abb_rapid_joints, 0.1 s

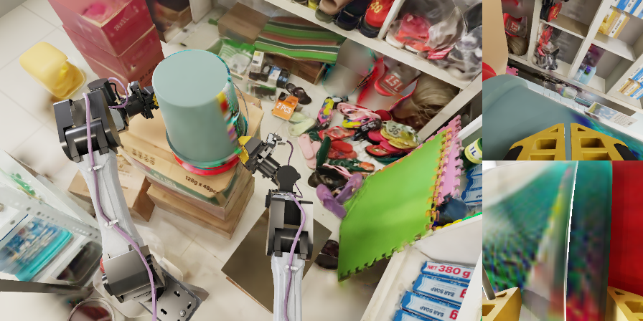R joints 29 197 129 84 -56 106, 438 245 -104, 6 99 16, -2 16 -99, 51. L joints 58 166 103 34 74 -84, 424 534 -58, 94 -31 -13, 24 33 91, 0. Camera 89 -9 702, 34 25 -91, 59 -81 0
T_ROB_R: MoveAbsJ [29.1,196.6,129.0,84.1,-55.9,105.6], vmax, fine, tool0;
T_ROB_R: g_MoveTo 50.7;
T_ROB_L: MoveAbsJ [57.6,165.9,102.7,34.0,74.3,-84.4], vmax, fine, tool0;
T_ROB_L: g_MoveTo 0.0;

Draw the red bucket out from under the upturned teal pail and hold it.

T_ROB_R: MoveAbsJ [29.5,194.9,128.5,82.8,-55.4,105.4], vmax, fine, tool0;
T_ROB_R: g_MoveTo 49.9;
T_ROB_L: MoveAbsJ [57.6,165.8,103.2,33.0,74.7,-84.0], vmax, fine, tool0;
